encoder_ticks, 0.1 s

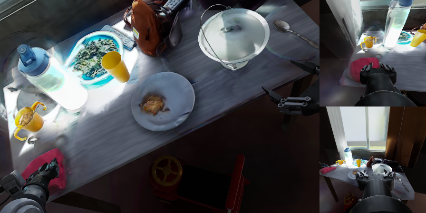R joints -98 61 72 134 40 -35 -29, 415 -330 249, 93 26 -27, 28 -96 1, 90. L joints 47 -33 -5 -104 -81 36 -39, 586 356 61, 73 5 -68, 6 -100 0, 33. Camera 141 -97 844, 50 6 -87, -37 -89 -27
932,2740,2869,3575,2506,1653,1722,90,2585,1674,1996,866,1124,2457,1599,33

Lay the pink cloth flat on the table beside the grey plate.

932,2740,2869,3575,2506,1653,1722,90,2549,1701,2057,876,1101,2418,1601,33
